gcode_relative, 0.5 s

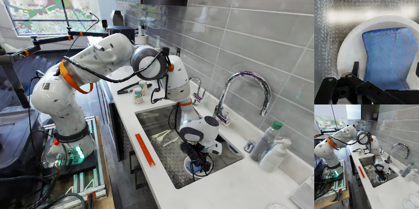R 581 -191 20, 0 1 -100, -3 100 1, 89. Camera 127 -585 811, 34 75 -57, 92 -38 5

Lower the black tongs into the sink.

G91 G1 X-6.4 Y15.1 Z63.8 A0.1 B-0.3 C1.1 S48.7
